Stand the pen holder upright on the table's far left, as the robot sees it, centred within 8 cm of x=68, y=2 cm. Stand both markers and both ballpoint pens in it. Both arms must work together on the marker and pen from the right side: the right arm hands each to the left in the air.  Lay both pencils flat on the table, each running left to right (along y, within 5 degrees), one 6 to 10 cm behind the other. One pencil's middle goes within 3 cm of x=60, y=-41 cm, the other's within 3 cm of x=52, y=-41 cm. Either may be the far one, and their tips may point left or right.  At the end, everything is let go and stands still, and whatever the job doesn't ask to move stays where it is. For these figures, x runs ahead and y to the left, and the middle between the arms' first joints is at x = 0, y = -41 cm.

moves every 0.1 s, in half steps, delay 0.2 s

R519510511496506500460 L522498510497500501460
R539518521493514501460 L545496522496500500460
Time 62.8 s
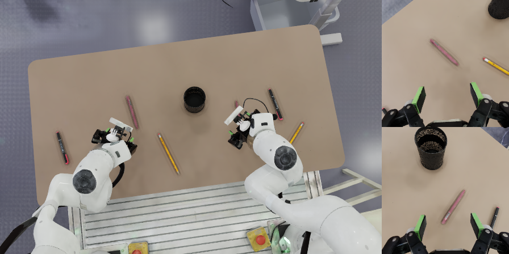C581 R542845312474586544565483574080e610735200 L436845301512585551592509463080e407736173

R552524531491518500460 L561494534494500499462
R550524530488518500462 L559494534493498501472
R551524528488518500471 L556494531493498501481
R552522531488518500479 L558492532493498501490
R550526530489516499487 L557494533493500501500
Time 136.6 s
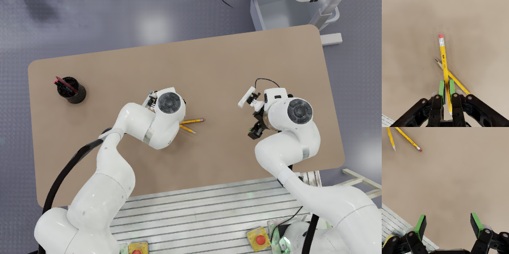C581 R558836312486599510560500580080e612735200 L485864316501600500541500591006e428753220

L512502552499464502493
L510504549499466502493
L512506545500470500493
L509510537500474500493
L507514533499478502493
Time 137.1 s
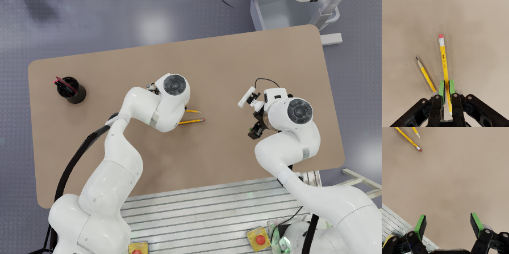C581 R558836312486599510560500580080e612735200 L488865329500600500509500600006e433762228

L507508517499488502493
L506510515500490500493
L502512513500488500493
L500514512500492500493
L503514506500494500493
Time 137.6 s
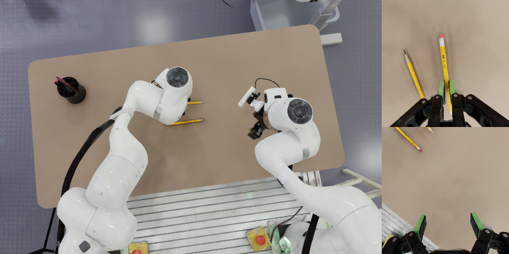C581 R558836312486599510560500580080e612735200 L489868335500600500493500600006e436768232

L503510504
L500512504500496500493
L501516503500494500493
L501514503
L502510501
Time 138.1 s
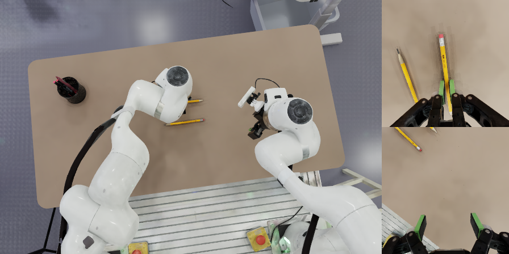C581 R558836312486599510560500580080e612735200 L489872337500600500488500599006e437770234

L500506500502498501518
L499502502500498500518
L498500499499500502517
L498500499499500502509
hold
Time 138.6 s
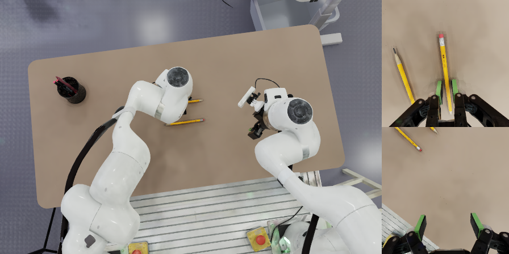C581 R558836312486599510560500580080e612735200 L490874337500600500486500599020e437771234

hold
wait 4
L500472500
L500444500
L498416495500500500540
L499410490500500500540
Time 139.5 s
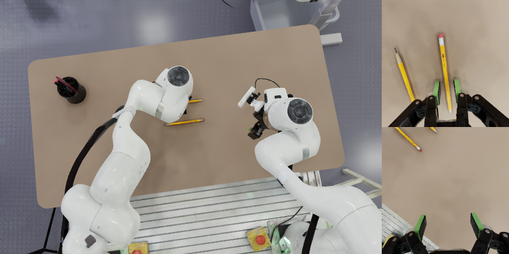C581 R558836312486599510560500580080e612735200 L490868337500600500486500599024e437770233

L501414489500500500540
L502414488498500499540
L501424489498500499535
L500436491498500499527
L501470494500500500518
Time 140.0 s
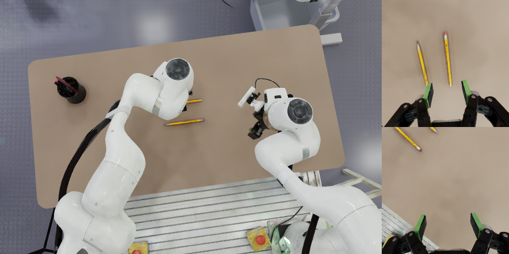C581 R558836312486599510560500580080e612735200 L490847335500600500486500599058e435764229

L502494496500500500510
L499506497
hold
hold
hold
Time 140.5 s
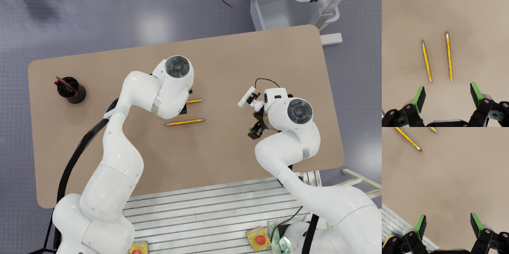C581 R558836312486599510560500580080e612735200 L490841334499600500486500599080e435762228

hold
hold
hold
hold
hold
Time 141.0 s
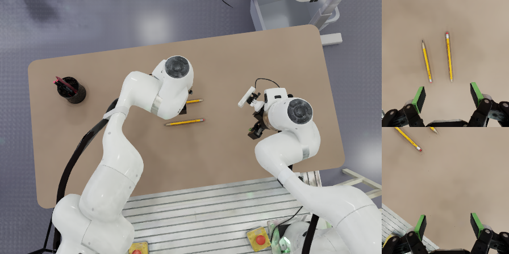C581 R558836312486599510560500580080e612735200 L490841334500600500486500599080e435762228

hold
hold
hold
hold
hold
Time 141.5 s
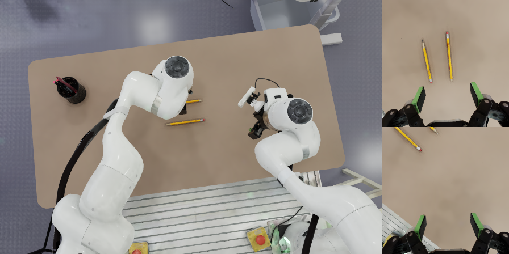C581 R558836312486599510560500580080e612735200 L490841334500600500486500599080e435762228

hold
hold
hold
hold
hold
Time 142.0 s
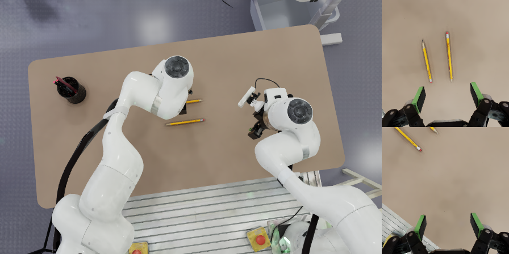C581 R558836312486599510560500580080e612735200 L490841334500600500486500599080e435762228

done
